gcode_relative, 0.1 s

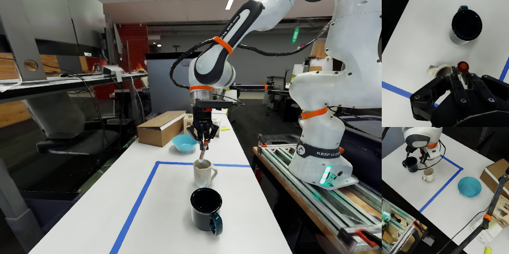R 418 -55 200, -3 35 -94, 95 30 8, 17. Camera 498 482 496, -5 -93 -36, -100 6 -1

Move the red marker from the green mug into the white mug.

G91 G1 X0.2 Y-2.8 Z-0.1 A0.2 B0.2 C-0.2 S0.3
